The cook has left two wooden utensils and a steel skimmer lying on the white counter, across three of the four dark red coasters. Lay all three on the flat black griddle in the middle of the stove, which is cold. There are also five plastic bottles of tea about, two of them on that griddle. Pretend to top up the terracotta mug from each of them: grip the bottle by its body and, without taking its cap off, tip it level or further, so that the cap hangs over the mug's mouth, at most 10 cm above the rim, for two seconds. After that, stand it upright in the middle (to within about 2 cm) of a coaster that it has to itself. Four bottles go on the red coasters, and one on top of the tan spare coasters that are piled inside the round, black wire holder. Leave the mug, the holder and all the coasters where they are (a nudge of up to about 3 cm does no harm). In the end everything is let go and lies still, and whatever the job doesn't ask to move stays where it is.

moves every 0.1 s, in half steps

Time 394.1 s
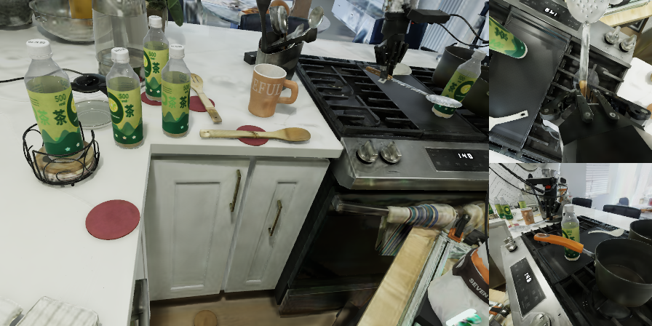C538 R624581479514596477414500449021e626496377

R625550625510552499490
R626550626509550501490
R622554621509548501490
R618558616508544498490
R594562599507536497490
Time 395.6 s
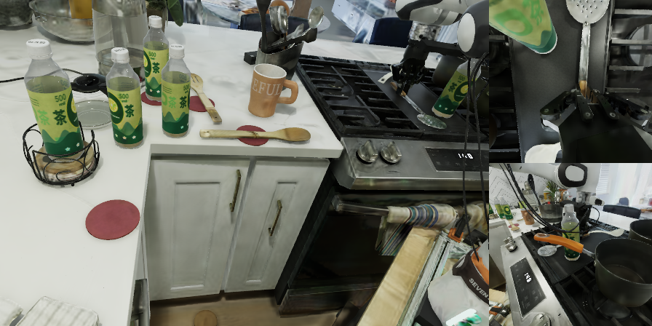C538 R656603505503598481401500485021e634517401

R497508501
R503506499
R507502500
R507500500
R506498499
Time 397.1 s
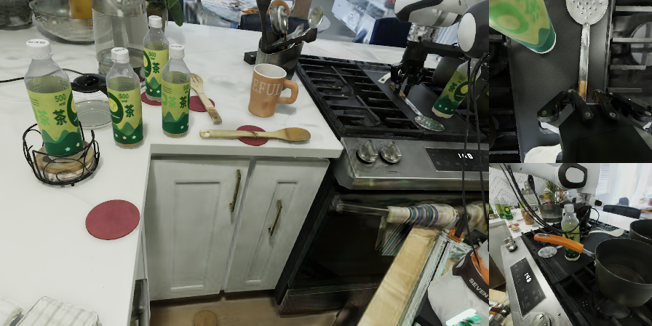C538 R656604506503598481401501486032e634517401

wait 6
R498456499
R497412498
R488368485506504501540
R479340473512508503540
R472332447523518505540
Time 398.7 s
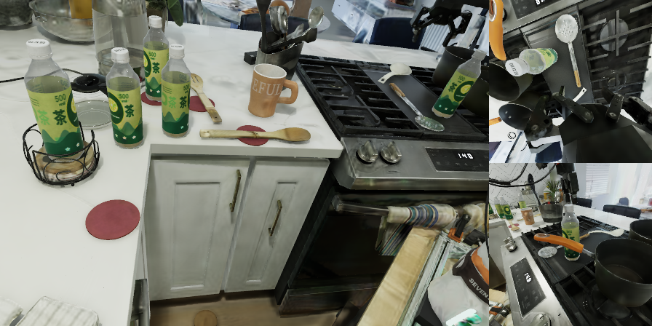C538 R654559497510599513402508519089e638490369

R497518399539556494500
R502524414537554490500
R506524430535552486500
R512522444532550482500
R517524454532550480500
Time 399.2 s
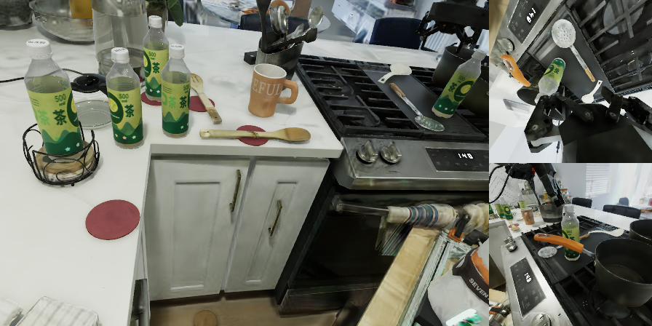C538 R657559486532590529417512555089e647483348

R523526460531552477500
R531528465533554473500
R536532466534554472500
R539534463535554467500
R543536461536554466500
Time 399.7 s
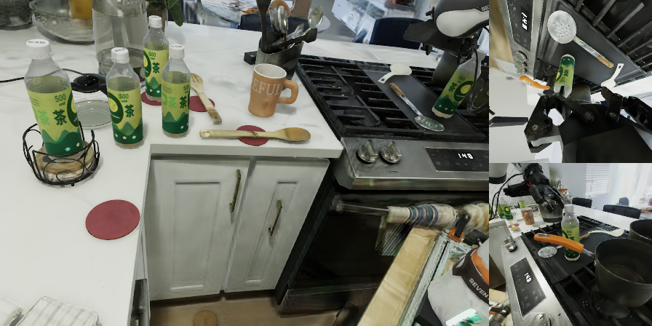C538 R661562480559573534443509582089e647482345

R543534465533550466500
R541536472532546468500
R537534478524538473500
R532532482519532477500
R524524489508520486500
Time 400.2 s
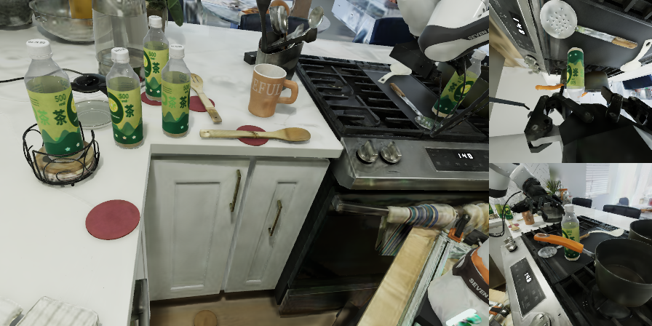C538 R666565476578555530465499594089e643483348

R519518493501510491500
R516512493496506495500
R516508493495504497500
R515508495495504497500
R513508494495504497500
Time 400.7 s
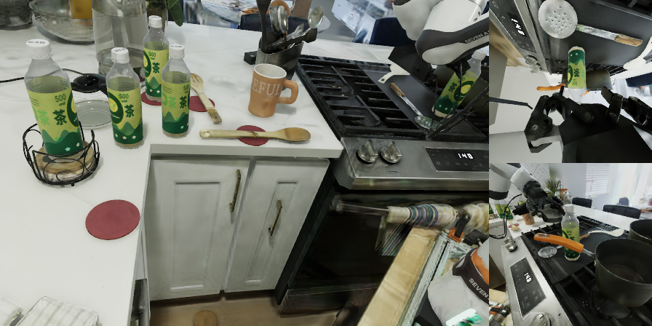C538 R667566476580553529467498594089e642483350

R510508495497504498500
R507508497
R503508499
R502504501
hold
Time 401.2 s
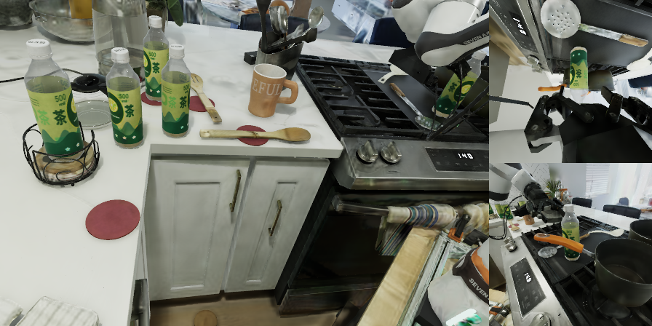C538 R668567475581552527468500595089e642483351

hold
hold
hold
hold
hold
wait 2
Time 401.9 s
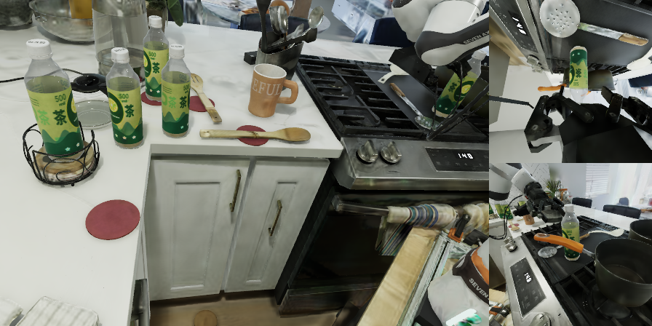C538 R668567475581552527469499595089e642483351

hold
hold
R533522511
R567544525
R591560536
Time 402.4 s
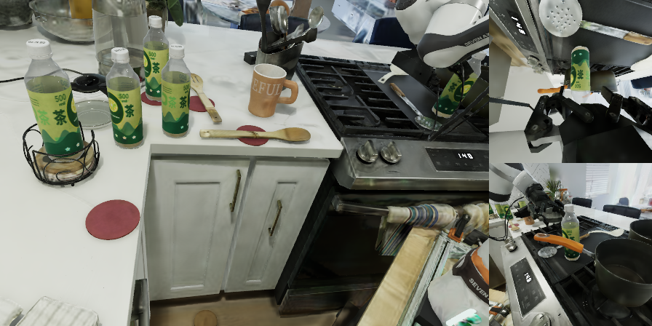C538 R673570476581553525470500595089e642484352

R603568543
R583556537
R559542534
R531528529503494499500
R519518526504494500500
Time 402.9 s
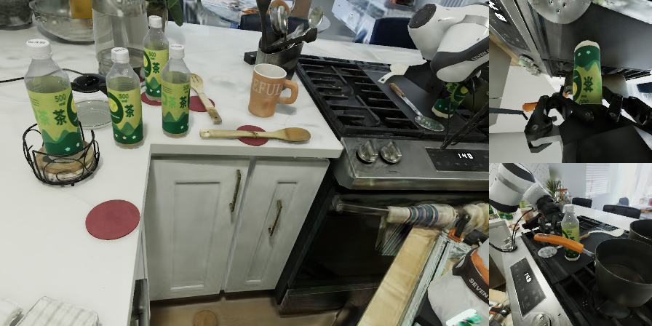C538 R688579480581554524471502596089e641485360

R509510520506494499500
R505506515506494499500
R500504512504496500500
R498502511504496500500
R499502509504496500460
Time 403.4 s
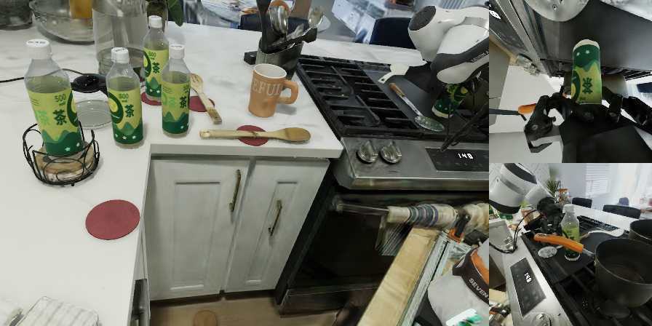C538 R689579481581553524470502595088e641486361

R499502509504496500460
R500504507503496499460
R501504503503498499460
R500504500502498501460
R498504499500498500460
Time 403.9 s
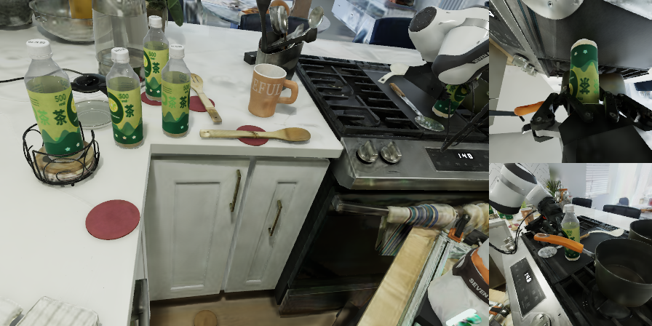C538 R689579483581552527469500595063e641486361

R499504497500500500460
R498504496500500500460
R498504496
R498504496
R498504496
R498504496
R494474494
R492442495
R492410495
R493382493
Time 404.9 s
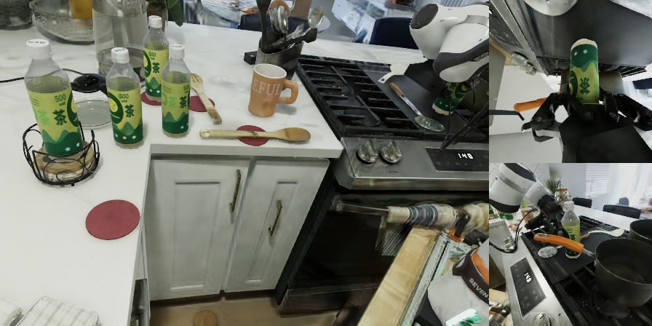C538 R688575483581552528468498595063e641485360

R496382491
R497396489
R497430486494502501490
R497458486493502500490
R496472488493502500490
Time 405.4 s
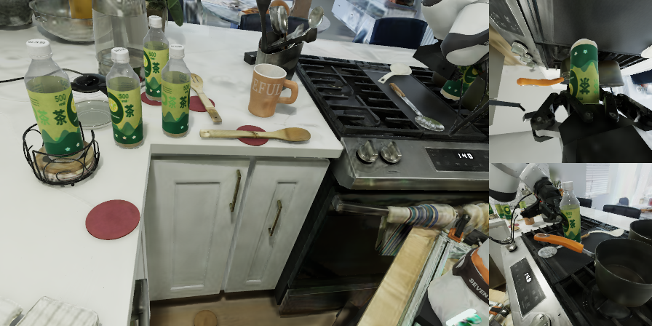C538 R688564483580552529468496595063e644484354

R497478489491502499490
R497478489491502499490
R497478489491502499490
R495476492
R496480495
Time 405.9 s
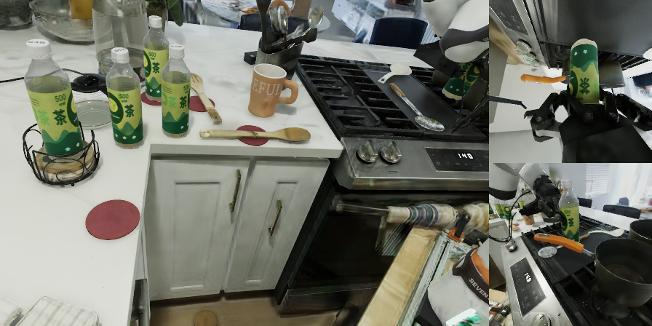C538 R688562482581553527469500595063e644484353

R497488498
R501496498
hold
hold
hold
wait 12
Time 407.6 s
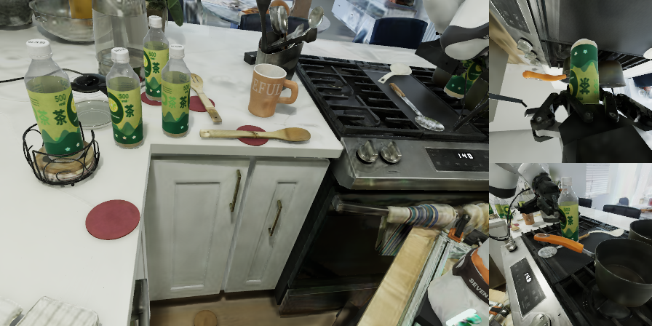C538 R688561482581553526469501595063e644483352

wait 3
R463476503503488499490
R430452503503478499490
R390426502504466498490
R366408496502458497490
R344408485500450496490
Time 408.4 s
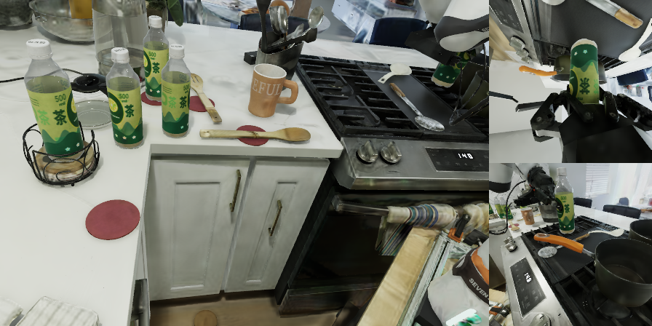C538 R672553485576553539455499589063e645483348

R332412475499448494490
R324438468498446492490
R324462465496446491490
R326488465492446486490
R330502467491448480490
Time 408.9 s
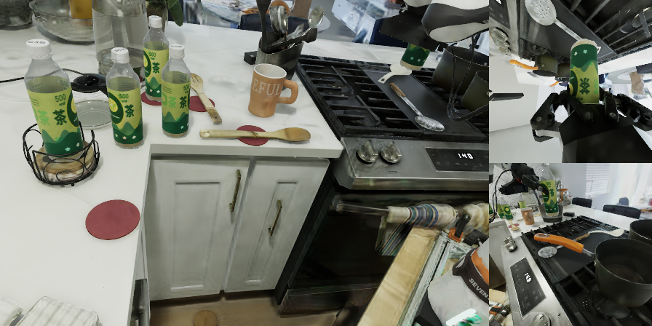C538 R637545481561551560429504570063e647482338

R333508469489446469490
R332510471488446462490
R338508472487444449490
R345506476487444438490
R356506481487446426490
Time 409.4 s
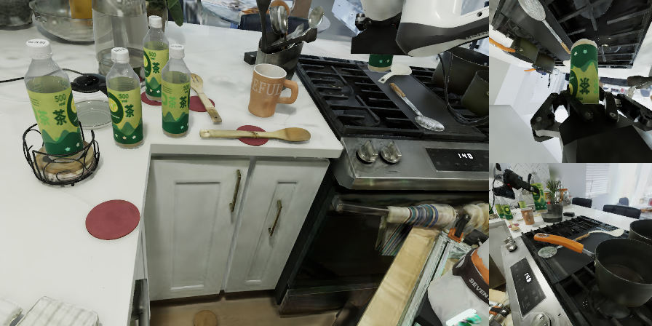C538 R604548476549542576413530539063e643482338

R364506484488448417490
R374508487491450409490
R381508490493452406490
R389510492494454404490
R395510494495456402490
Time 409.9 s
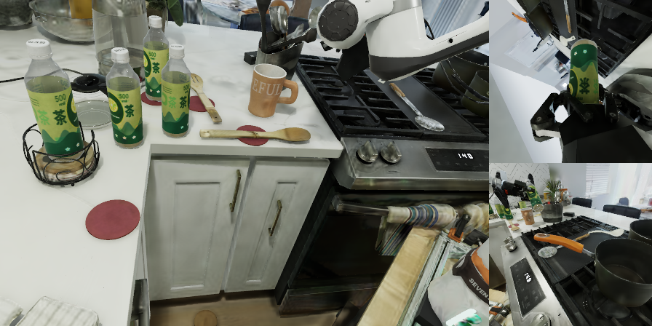C538 R580551472539523589435576509063e635482343

R398508493498456402490
R399508491498456402490
R399510489499458403490
R401510485501458404490
R408508485503464412490
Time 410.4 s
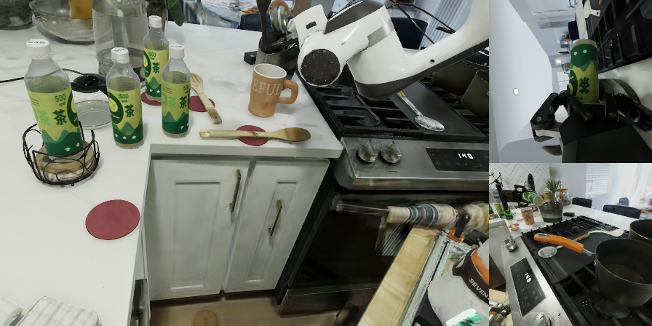C538 R560555471520507598490599495063e628484347

R417508486505468420490
R435504488506474438490
R449500492507480450490
R468496494505488470490
R484492495505494484490
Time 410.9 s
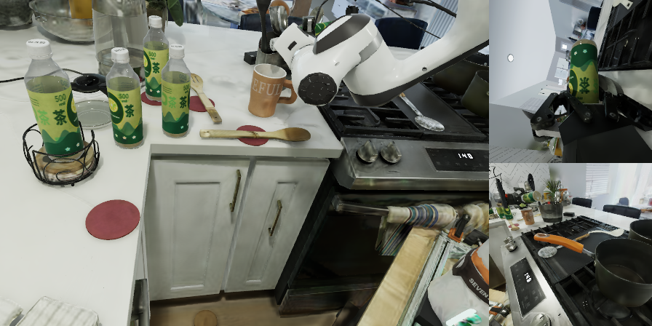C538 R550558469508502600523597496063e625485349

R490490496504498493490
R492490497503498495490
R492490497
R492490497
R492490497
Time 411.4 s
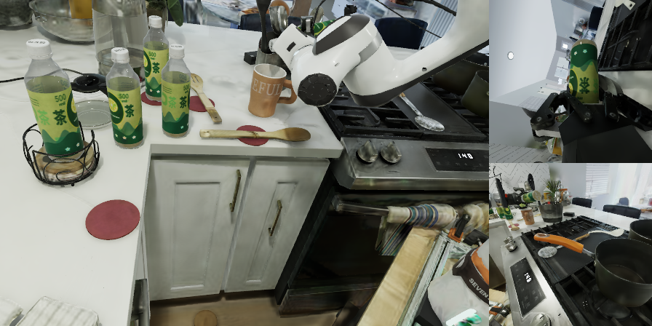C538 R550557469508501600526597497063e625485349

R497490498
R498494499
R500496500
hold
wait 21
R480492471496502521490
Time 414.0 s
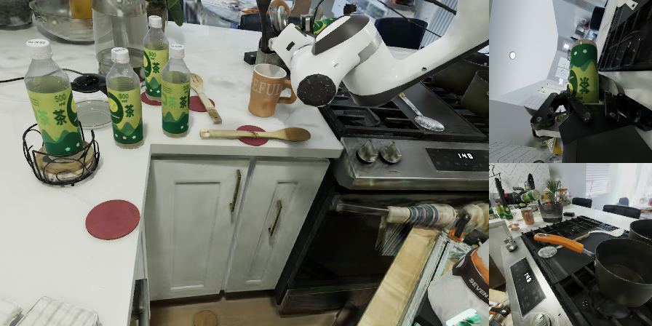C538 R549556468507500600526597498063e625485349

R461482442493506541490
R440476411489510564490
R427470391487514577490
R420470375485518588490
R415474369484522594490
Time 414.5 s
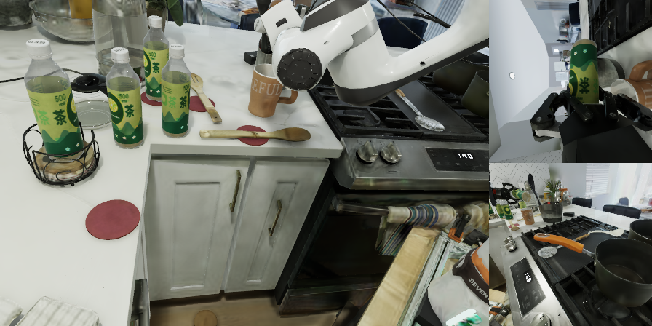C538 R536551451511512599485598490063e625484344

R413484371481524594490
R413494375479524593490
R413506379479524591490
R412516384477524589490
R406528382477524587490
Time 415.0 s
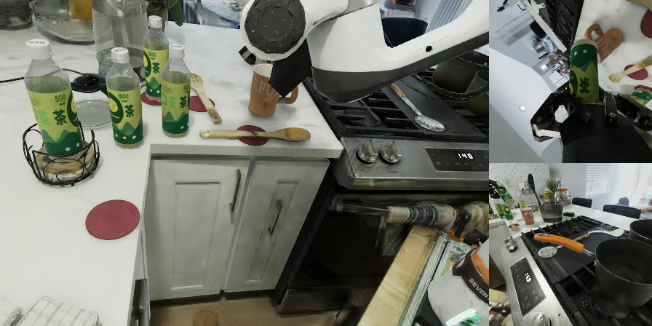C538 R520547426508531595432571482063e624484339

R399538383475524581490
R391548380476524577490
R388556378476524572490
R384560373476522565490
R381564369476522558490
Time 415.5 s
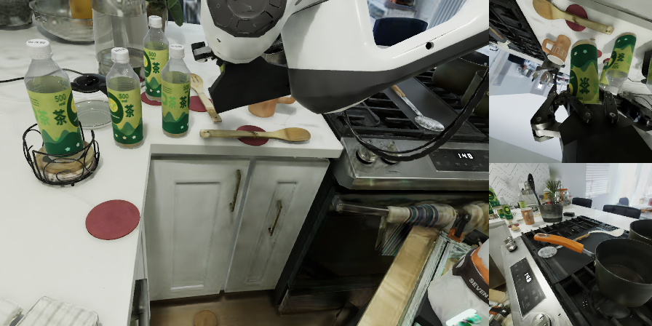C538 R500552402498546589406529482063e617486339

R382564365479518548490
R382566360482516541490
R384568357485514531490
R384570354487512525490
R386570354491510518490
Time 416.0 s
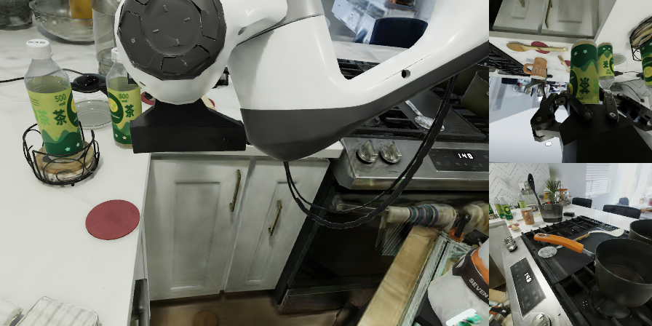C538 R480560375489553584401504484063e603494338

R385570355494508513490
R390572363499508509490
R396574369501508506490
R413576394501508503490
R430578416502508501490
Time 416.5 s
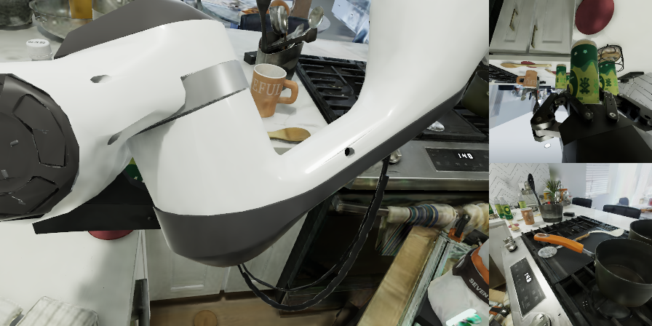C538 R464570349485554583401500483063e585507332

R451578450502510501490
R468578475503510502490
R484568495503508502490
R495558504504508500490
R501538503504506500490
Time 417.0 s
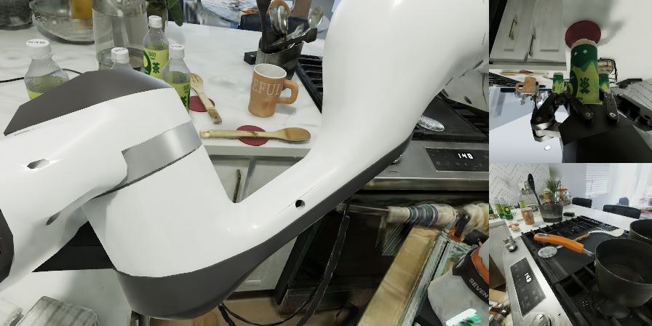C538 R459580346488554583401501485063e578516330

R498524499503504502490
R499518494
R499516494
R499516494
R499516494
R499516494
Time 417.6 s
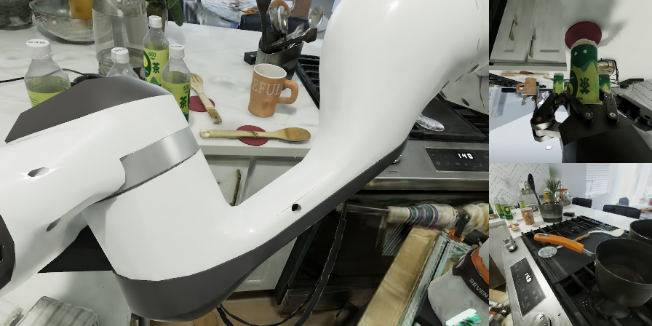C538 R460581346488554584401500486063e577517329

R499514494
R498508496
hold
hold
R501496503
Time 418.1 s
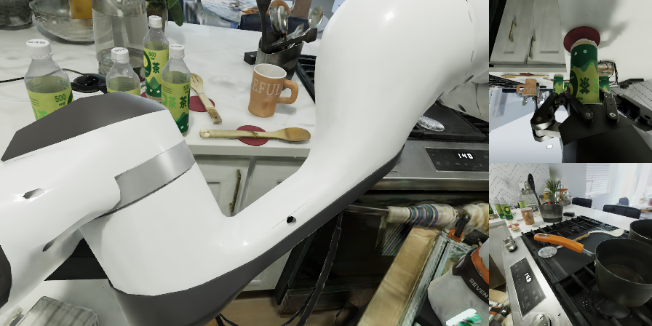C538 R459583345488553584401499486063e577518328

hold
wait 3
R503506499
R502514497
R502512497
R502510497
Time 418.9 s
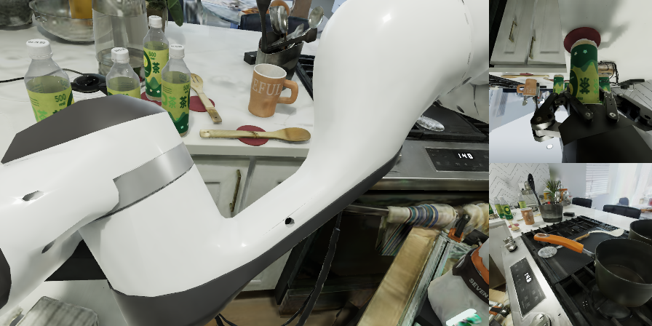C538 R459584345489553584401500487063e576519328

R502504497502500501526
R502502497502500501526
R501500498502500501526
R501502498500500500519
R503502499500500500510
